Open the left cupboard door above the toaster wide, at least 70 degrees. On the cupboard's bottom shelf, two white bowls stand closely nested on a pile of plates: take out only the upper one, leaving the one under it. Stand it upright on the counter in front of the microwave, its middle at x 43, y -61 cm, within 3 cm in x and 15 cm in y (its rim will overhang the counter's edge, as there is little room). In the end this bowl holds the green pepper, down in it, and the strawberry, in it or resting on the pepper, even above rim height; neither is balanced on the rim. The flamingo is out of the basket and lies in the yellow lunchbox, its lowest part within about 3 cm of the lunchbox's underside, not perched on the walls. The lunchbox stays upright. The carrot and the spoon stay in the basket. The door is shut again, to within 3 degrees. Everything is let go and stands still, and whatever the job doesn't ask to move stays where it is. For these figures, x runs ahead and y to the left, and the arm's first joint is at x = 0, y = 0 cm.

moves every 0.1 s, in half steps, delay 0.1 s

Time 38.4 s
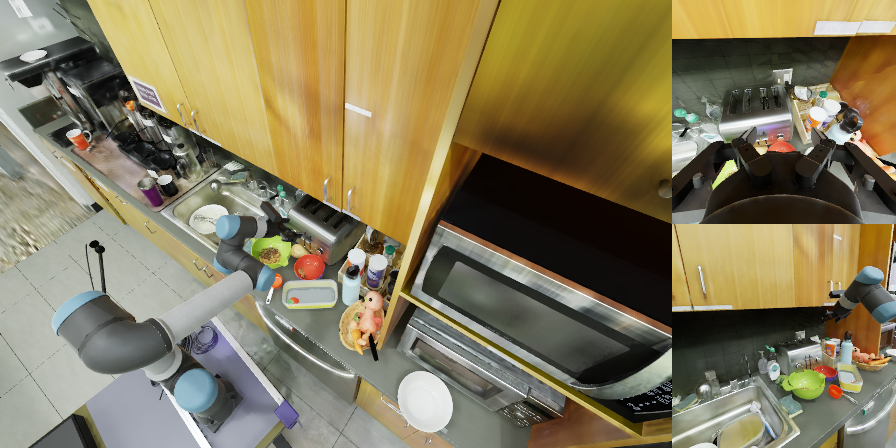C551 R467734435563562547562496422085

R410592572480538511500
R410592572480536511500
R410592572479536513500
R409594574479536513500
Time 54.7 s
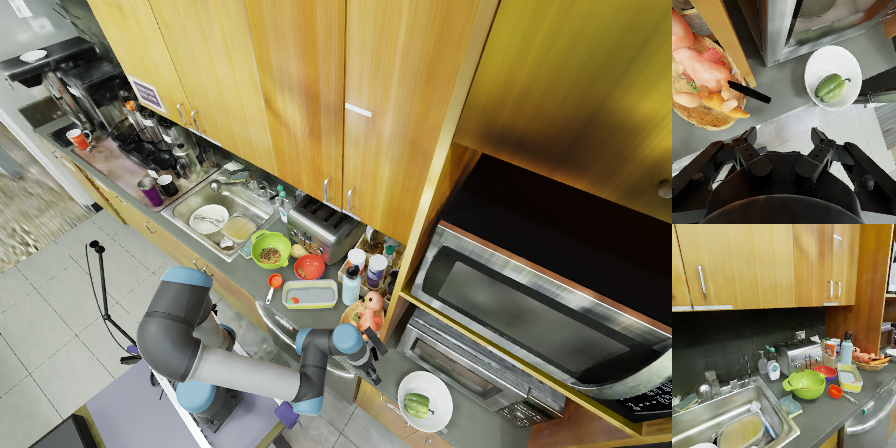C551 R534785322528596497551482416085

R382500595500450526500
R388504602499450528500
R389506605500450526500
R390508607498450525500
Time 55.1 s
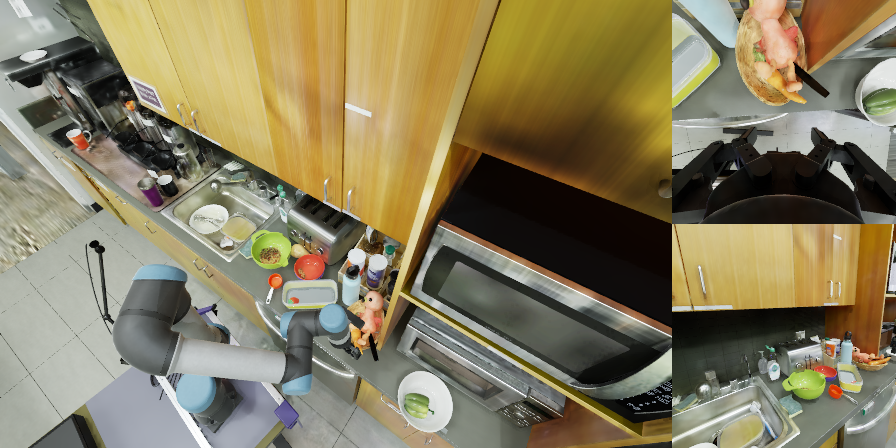C551 R510786341509600502580494440085

R390506607498452525500
R394512609498454525500
R400516609499458523500
R408528613500462520500
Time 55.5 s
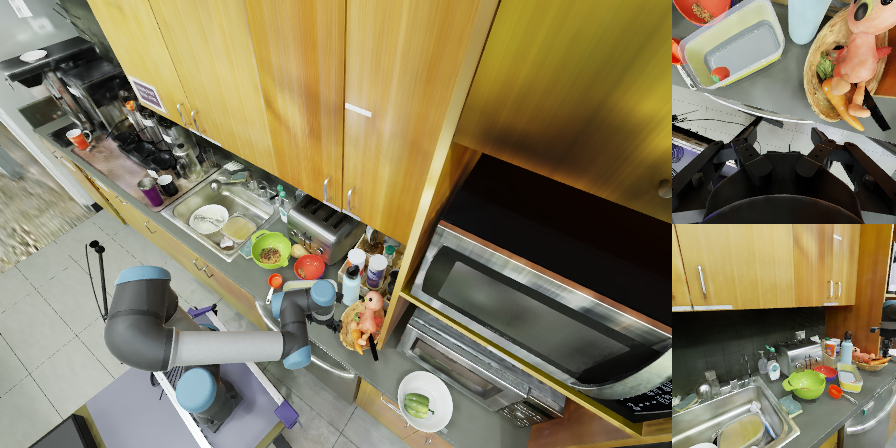C551 R492787358495600501593506463085

R414536613499468517500
R424548615499476513500
R430556616500482511500
R444560609500490504500
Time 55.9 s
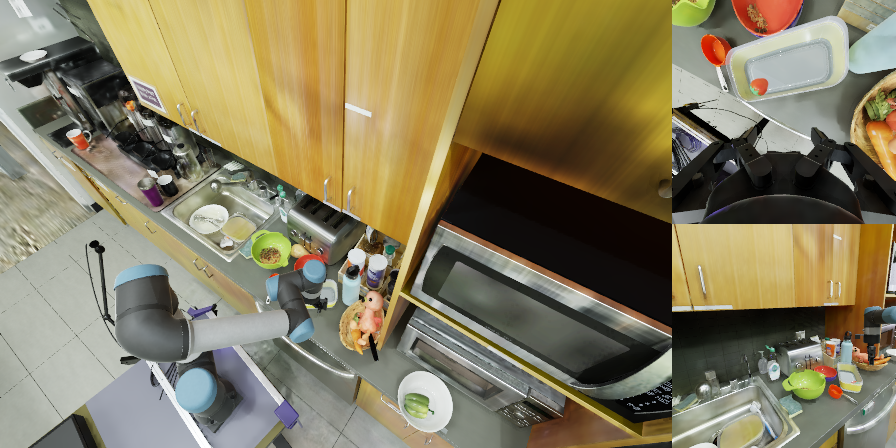C551 R475795382483599498597517485085

R455560598501494503500
R473546573
R481536555
R493516527
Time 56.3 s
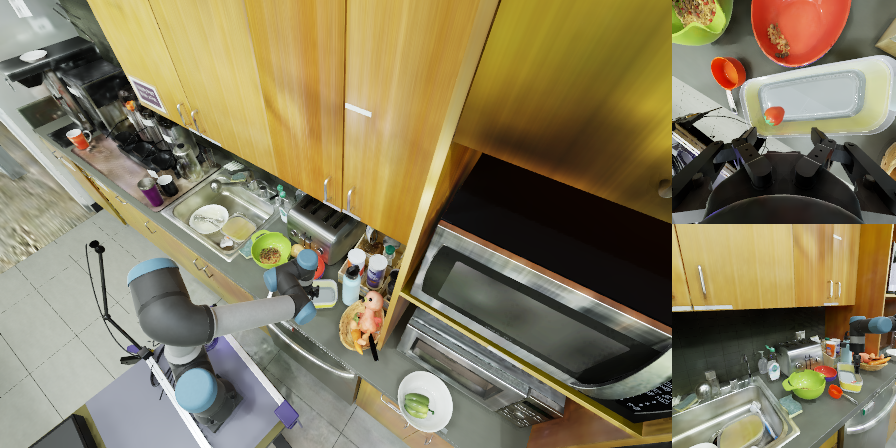C551 R467805398481598498598519489085

R498506514
R503498503
R503498503
hold
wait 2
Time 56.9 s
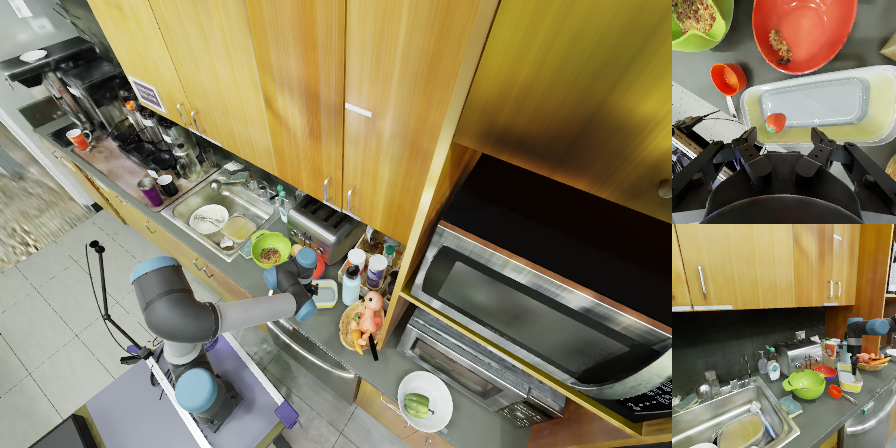C551 R466807400481598498598518489085

hold
hold
R500500500500500500468
R500500500500500500468
R497504501496498509470
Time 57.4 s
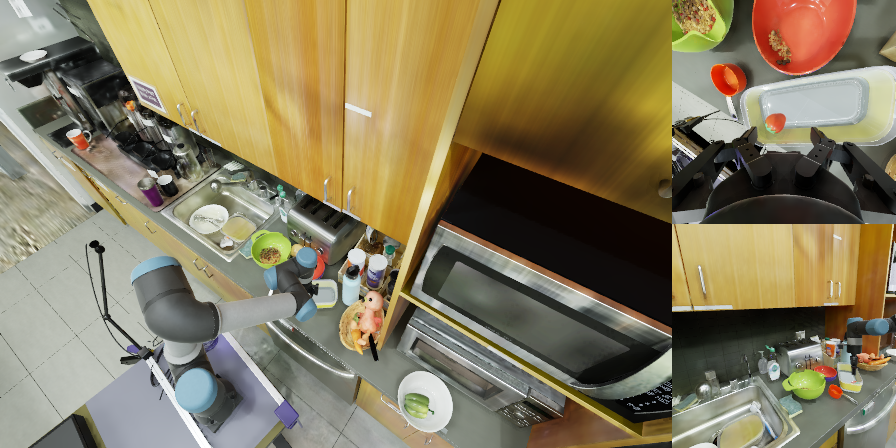C551 R466807400481598498598518489076

R495508502493494517484
R492512503487488529500
R490514502487486536500
R487520499488488532500
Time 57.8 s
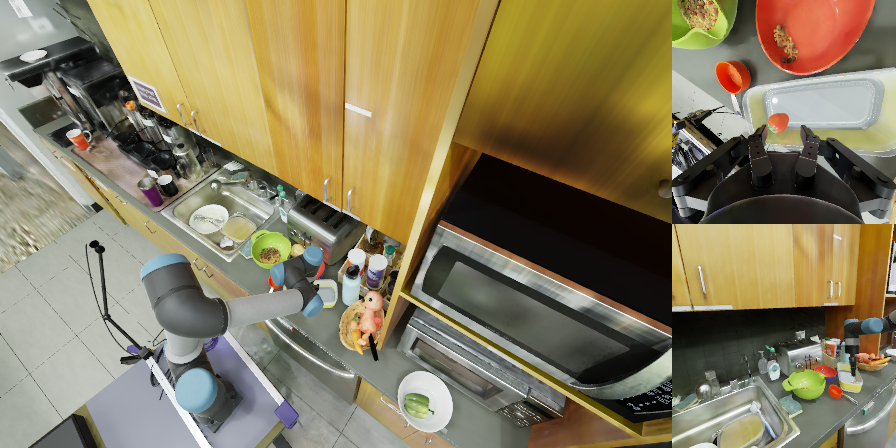C551 R465808401470595492595530492053

R486526496491492525500
R483536493495496511500
R481542494
R480538491
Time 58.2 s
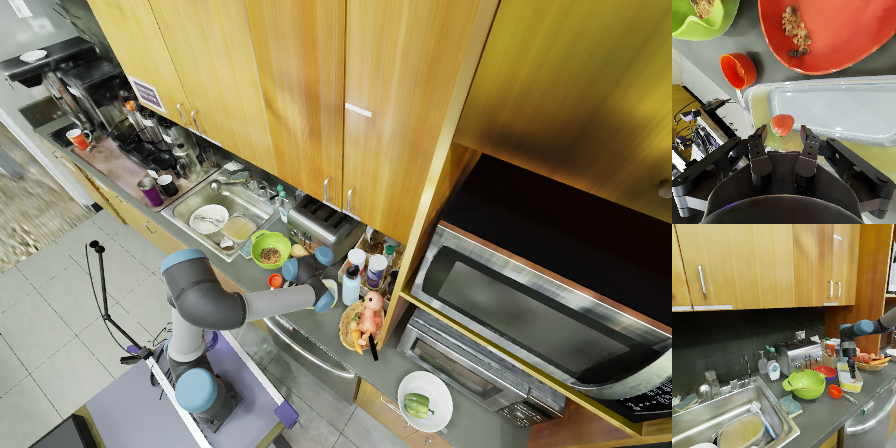C551 R463813400458589485591542495053

R485530494
R487524494
R487526494
R489518495
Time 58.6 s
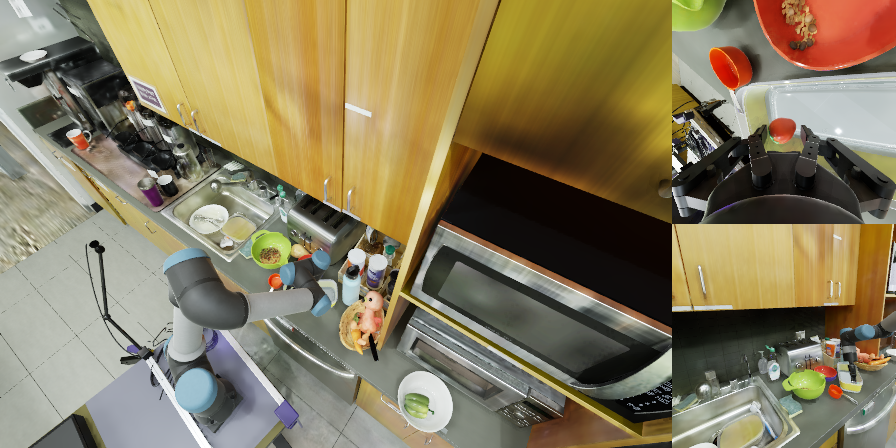C551 R460818400458590485591542495053

R494510498
hold
hold
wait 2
R498500499500500500460
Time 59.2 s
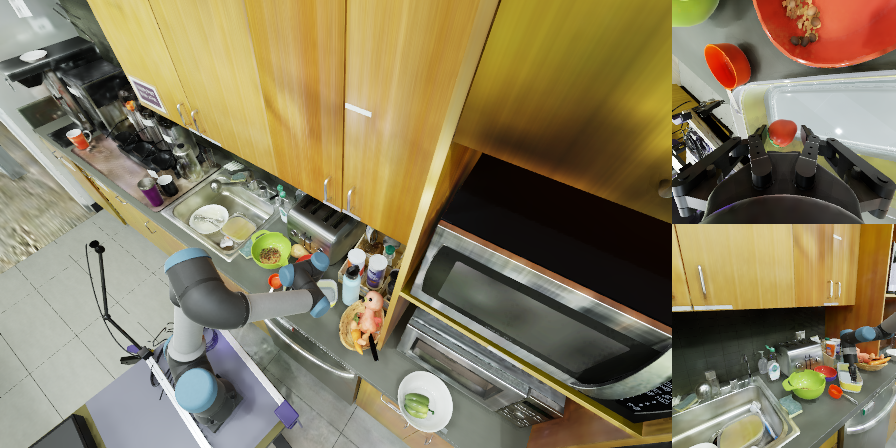C551 R459820399458589485591542495053

R498500499500500500460
R500500500500500500460
R500498500500500500460
R504474502503504493460
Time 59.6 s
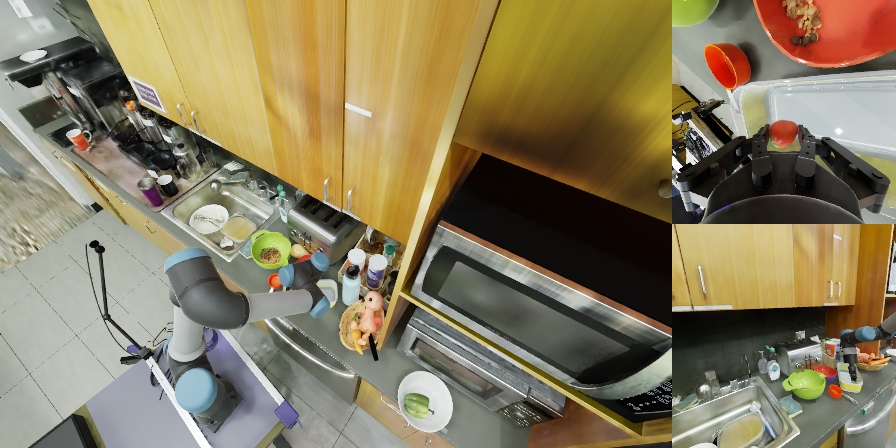C551 R459820399458589485591542495043

R508452501506508485460
R515422500510514478490
R520408498511518474490
R520420489507516479490
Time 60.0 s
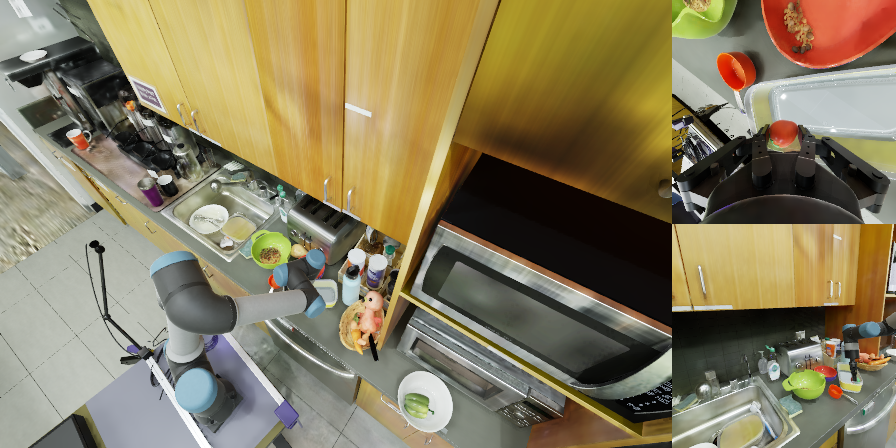C551 R461811399465593491594534491043

R516442483504510486490
R518458469501506494490
R520454459500508496490
R539448430499512493490
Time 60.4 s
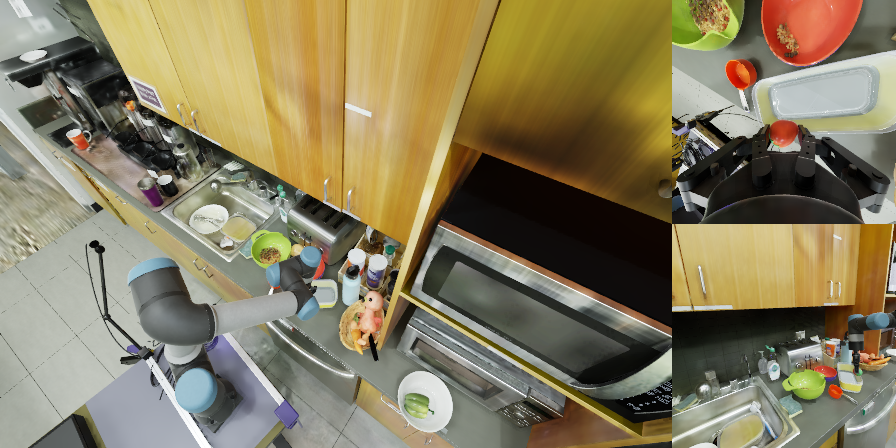C551 R464801396473596496595526485043

R554444410500516491490
R575450388498518488490
R584460382498518488490
R593472377498518488490
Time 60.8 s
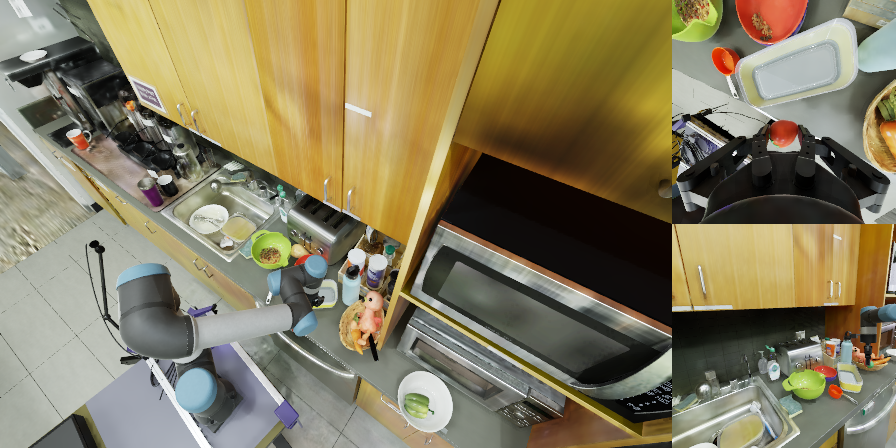C551 R475792380478598498595520475043

R595476377500520489490
R599480382498520488490
R601482383498518488490
R608486386498518488490
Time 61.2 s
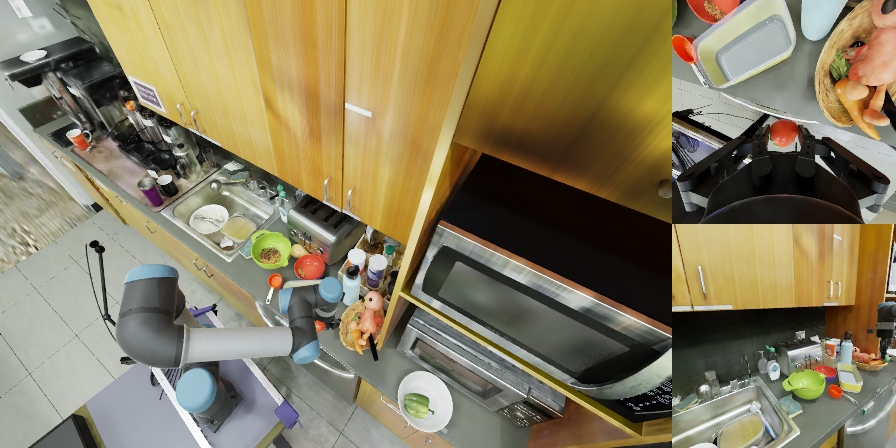C551 R492788358485599499592514464043

R611490389498518488490
R617492391498520488490
R618494394499518487490
R620498395500516489490
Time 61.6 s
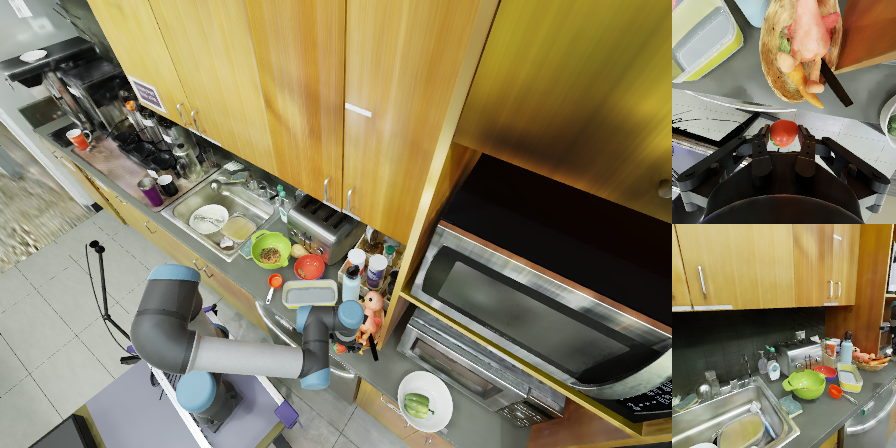C551 R513787338492600500588508453043

R621504398498514488490
R622508400499512493490
R623512403499508493490
R626518406
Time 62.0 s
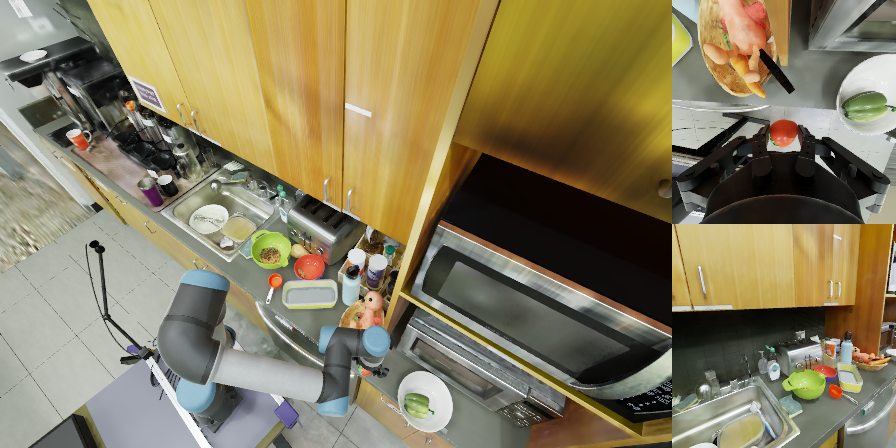C551 R531788322497600500584502446043

R627522409500500496490
R629526414499496497490
R628530416501494498490
R618530425500492500490
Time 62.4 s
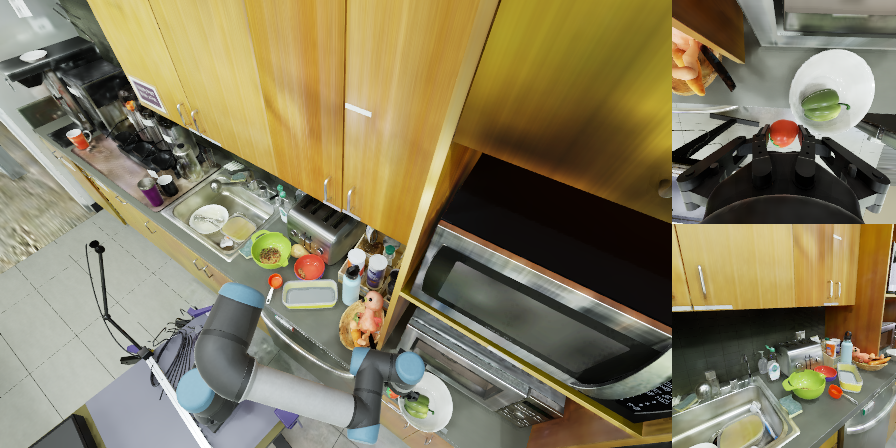C551 R555792306500600500584500445043

R607528429500494500490
R580520447
R559516460
R526508481
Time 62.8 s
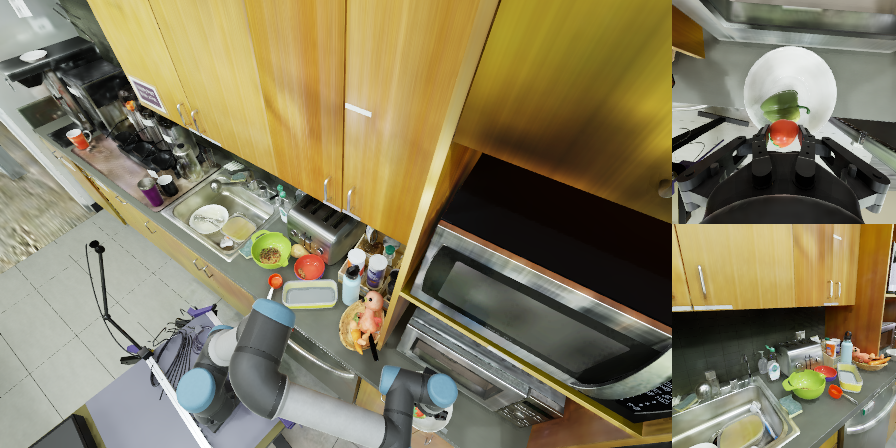C551 R576797293500600500586500449043

R509502489
R498498495
R497498497
R499498497
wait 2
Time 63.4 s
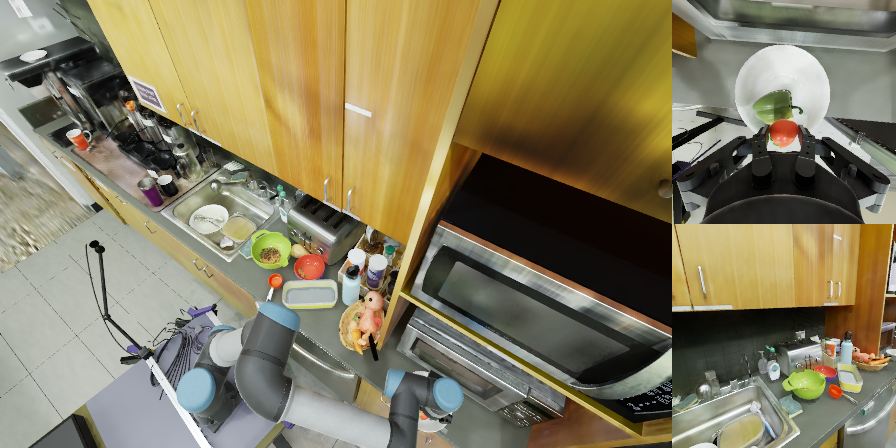C551 R578798292500600500586500449043

hold
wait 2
R510490517506498496490
R519482537514498493490
R533484564523498486490
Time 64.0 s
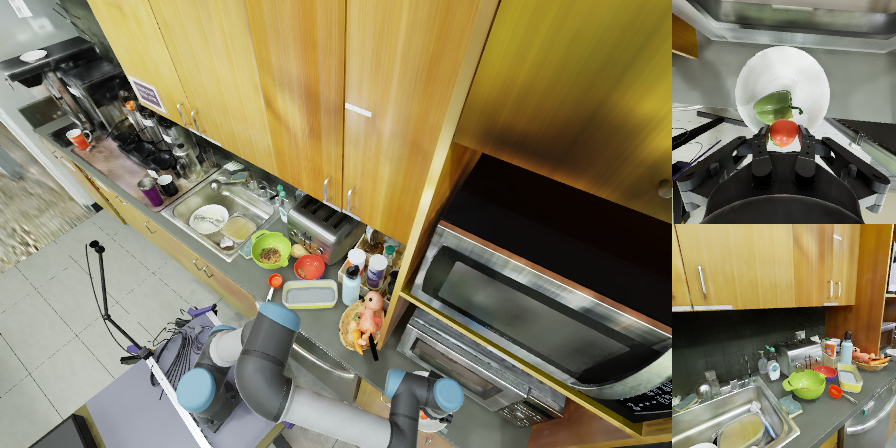C551 R578798292500600501586500449043

R541488581529500482490
R538502573524500484490
R529512554518500488490
R519530541512500492490
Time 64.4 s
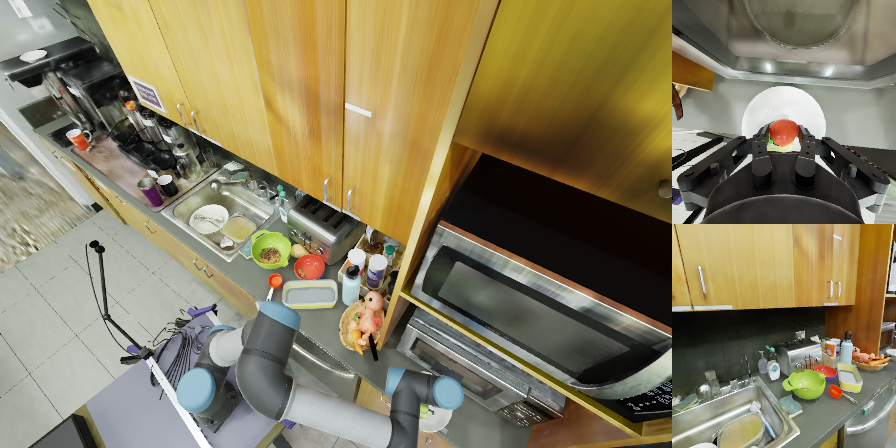C551 R585796305510598518586500450043

R519540541514500493490
R514562532511500496490
R510574522506500496490
R503576512
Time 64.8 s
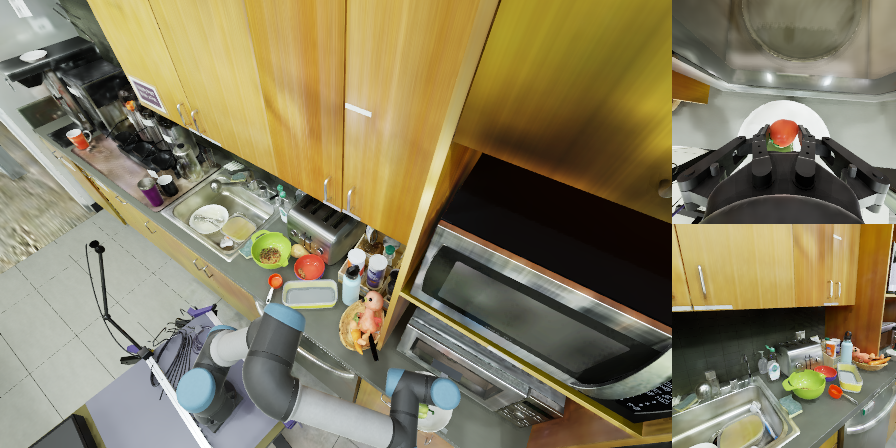C551 R588802311514596524586501450043

R500568509
R499554506
R500546504
R500528504
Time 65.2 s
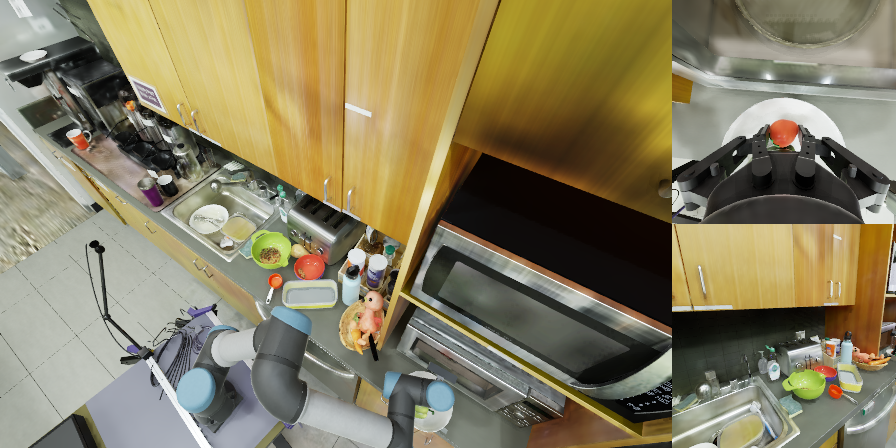C551 R589813312514596525586500449043

R498516504
R498506504
R498504504
R500504504
R500504504
hold
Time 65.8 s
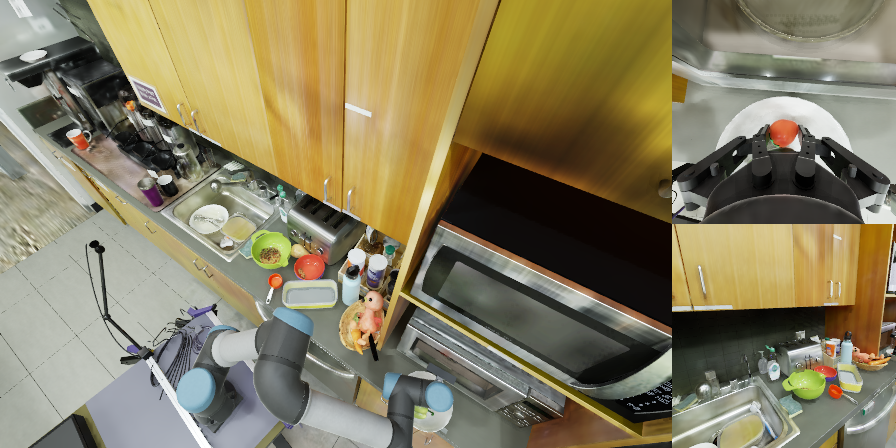C551 R589817312514596525586500449043

hold
hold
R500500500500500500517
R500500500500500500517
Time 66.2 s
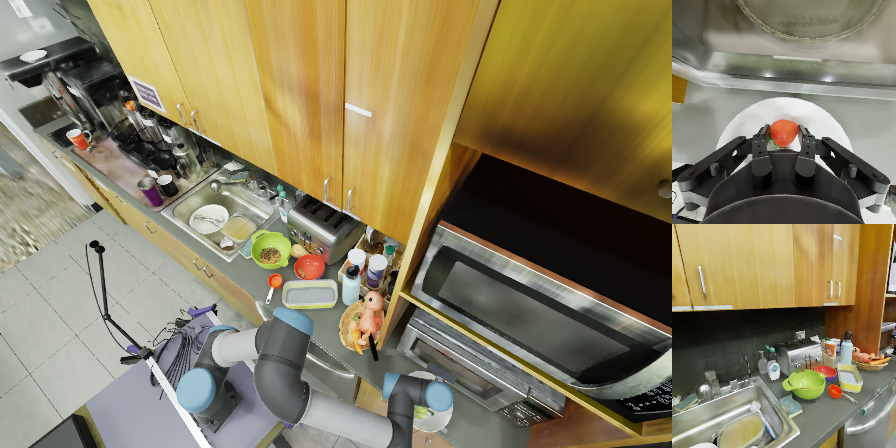C551 R589817312515596525586500449043

R500480500500500500517
R500458500500500500511
R496420500
R491394500
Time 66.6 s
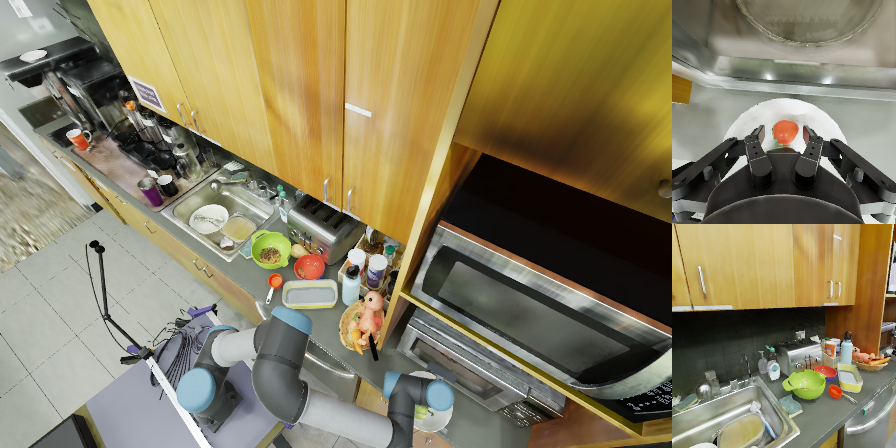C551 R589814312514596525586500449060

R464388502498498499500
R441400505497496501500
R403420508495494502500
R381434507492494503500
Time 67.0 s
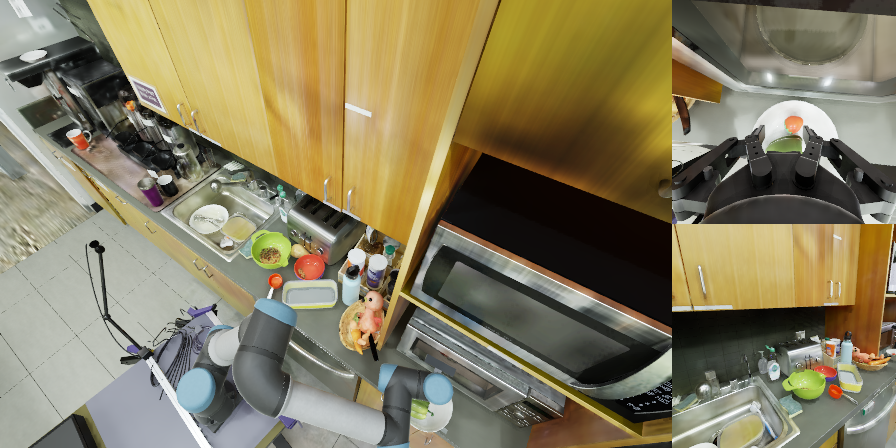C551 R583798313513596525587500450059

R363442508490494502500
R363442510490494502500
R364444522493494501500
R365446531496492500500
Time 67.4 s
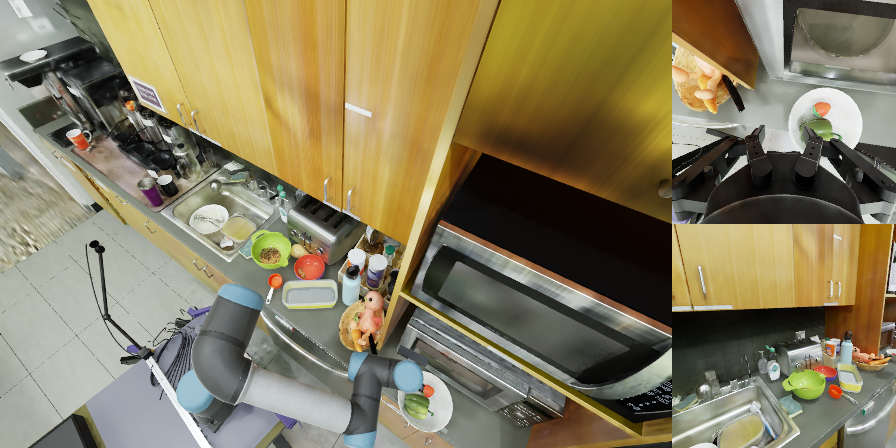C551 R557787315510598520589500454059

R371452551499492497500
R374458565502490494500
R386466588506492492500
R394470598509490489500
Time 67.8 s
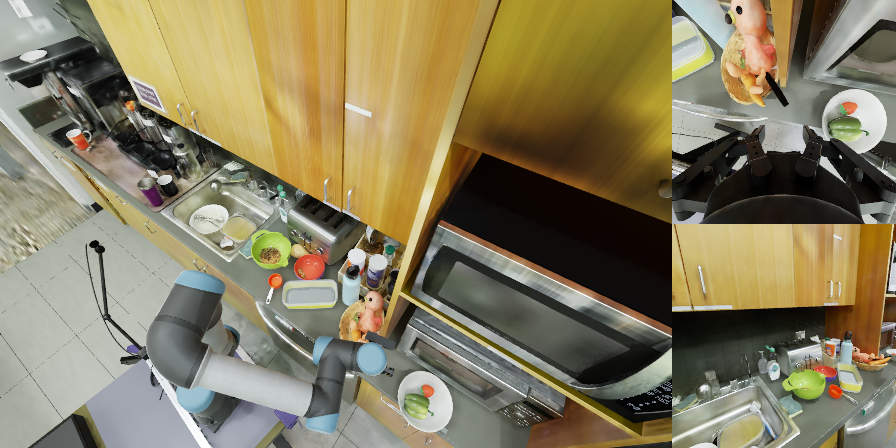C551 R536780323510598520591499458059

R422480610512492488500
R442488614513492486500
R486500618508496491500
R517508616505496493500
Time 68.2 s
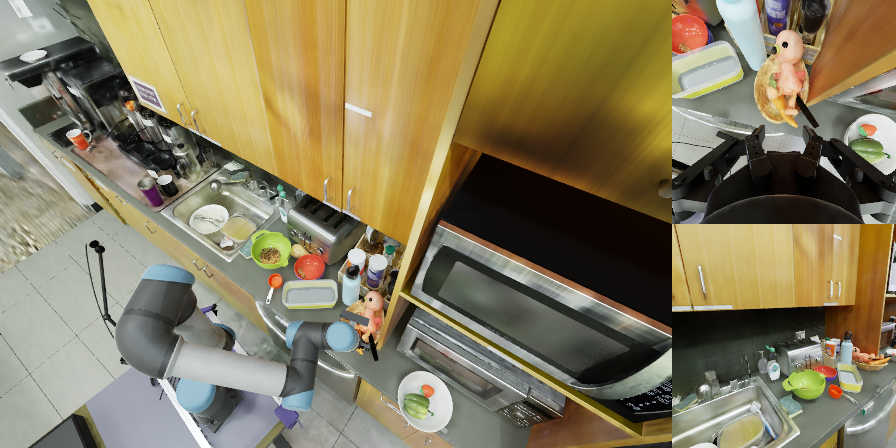C551 R520777345516595528593495463059

R557520614
R574528611
R576540596
R563550582
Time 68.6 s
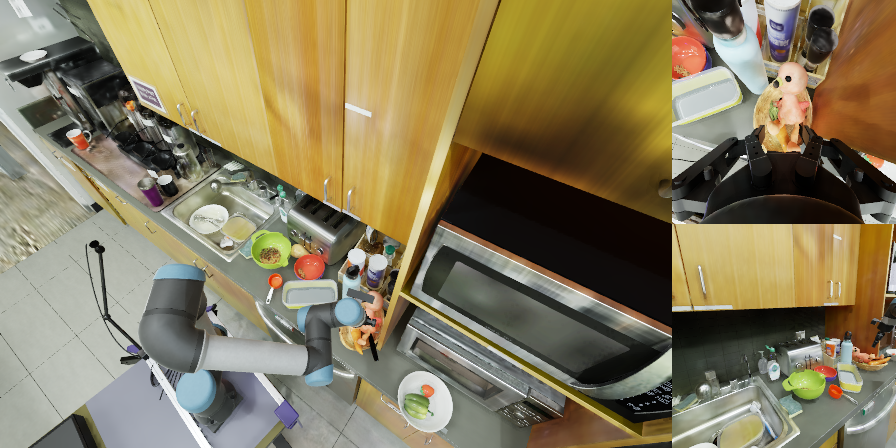C551 R529782366517594530593494464059

R543546556
R531538540
R516516518
R510504507
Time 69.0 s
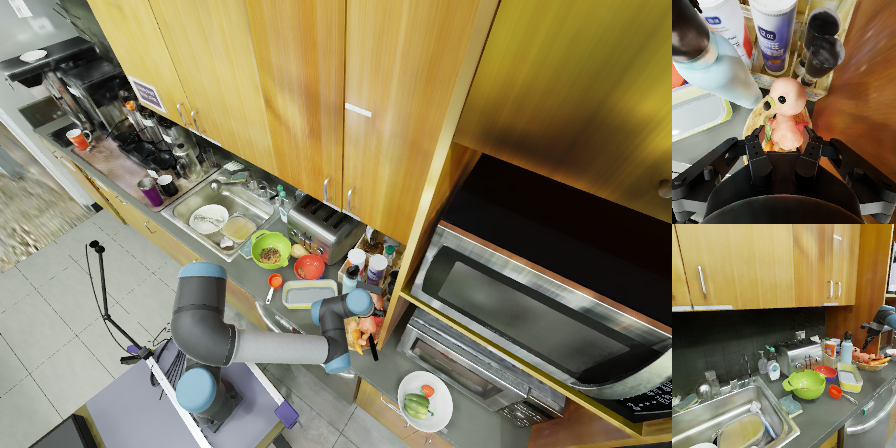C551 R536791376517594530593494464059

R504494500
R504494500
R504494500
R505496498
R501498498
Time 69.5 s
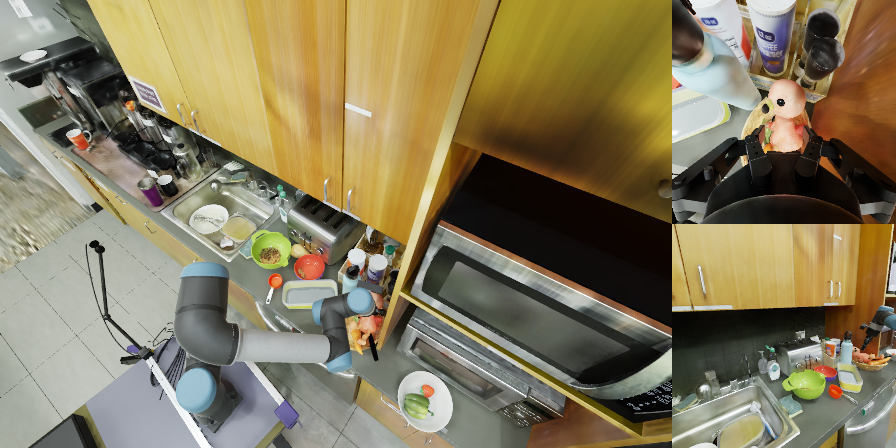C551 R537791377517594530593494464059

hold
hold
R505512509501504503510
R508526517502506505510
R512544523502506505509
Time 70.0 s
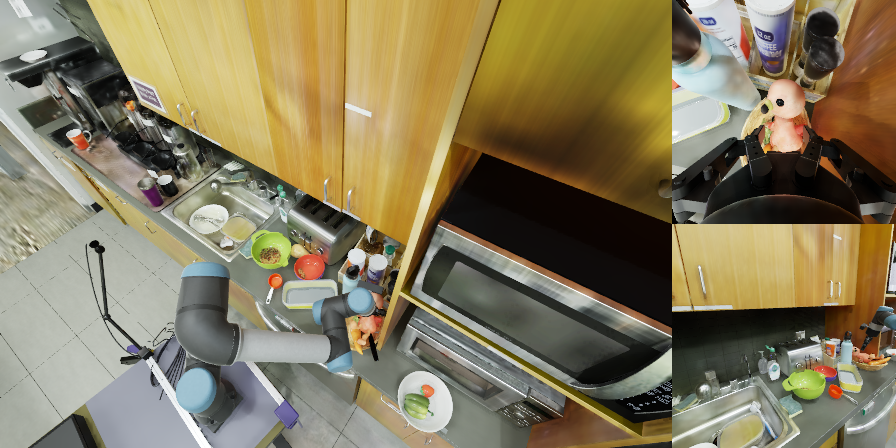C551 R538792377517594530593495463065

R511550520
R509552519
R508546517
R507542514
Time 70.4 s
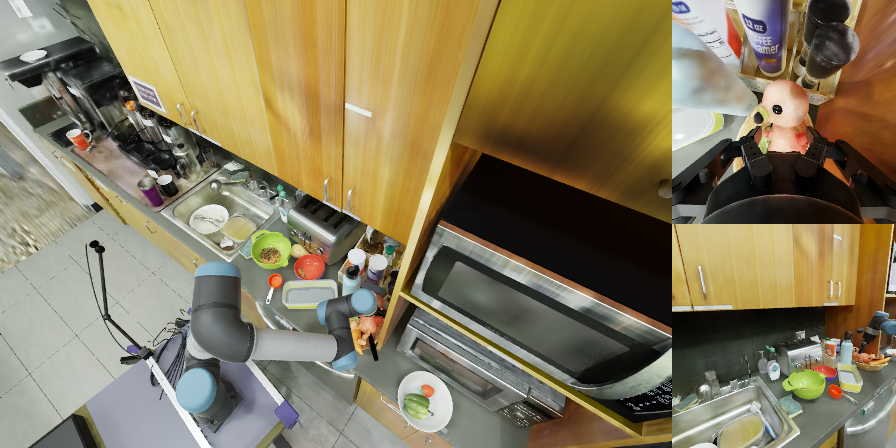C551 R539799381516594530592497461069

R505538513
R503524508
R500510504
hold
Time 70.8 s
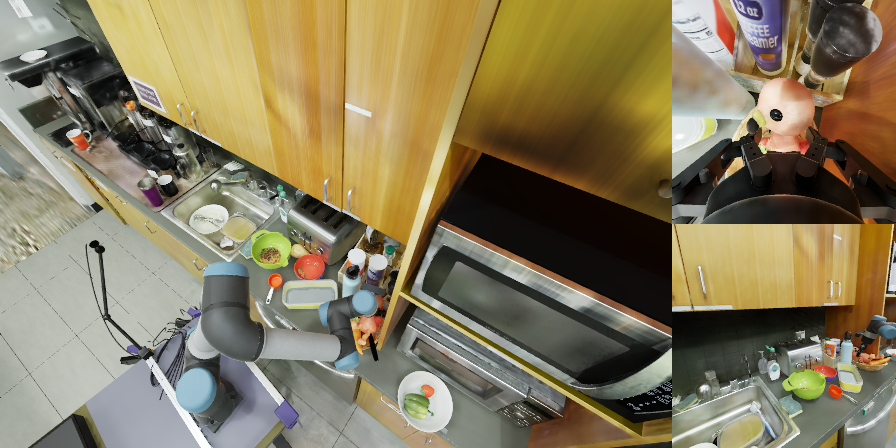C551 R540806383516594530592497461069

hold
R500502500502500501460
R500502500502500501460
R500500500500500500460
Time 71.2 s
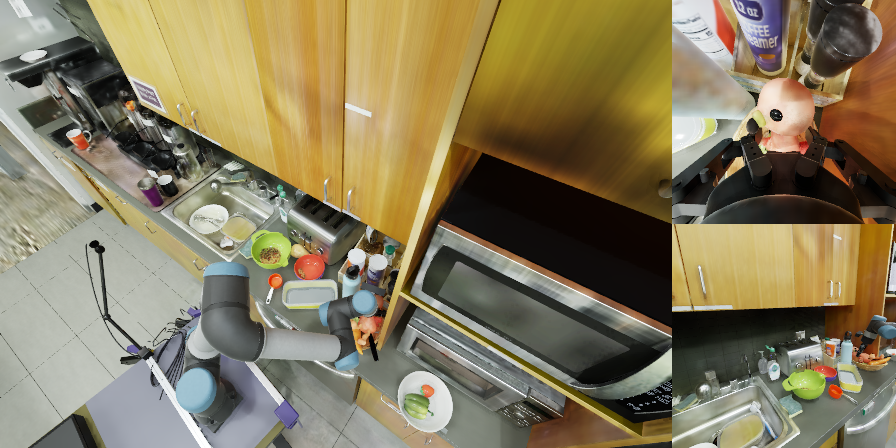C551 R540806383516594530592497461068

R498500499500500500460
R500500500500500500461
R500500500500500500469
R498478495500500500469
